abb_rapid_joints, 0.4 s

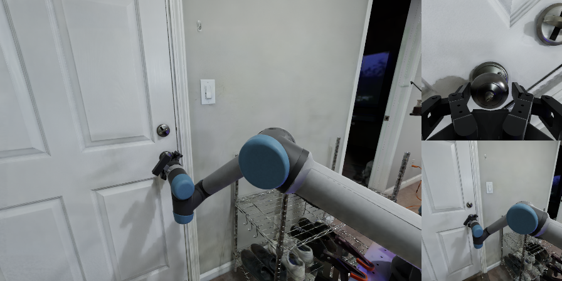R joints -156 -23 63 -221 -125 -49, 817 357 216, 98 -19 0, -12 -64 76, 61. Camera 45 625 524, 80 -54 -26, -57 -82 -3
MoveAbsJ [-156.0,-22.8,63.5,-220.6,-124.8,-49.3], vmax, fine, tool0;
g_MoveTo 61.0;

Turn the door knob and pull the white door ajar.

MoveAbsJ [-156.0,-22.8,63.4,-220.7,-124.8,-50.0], vmax, fine, tool0;
g_MoveTo 50.0;
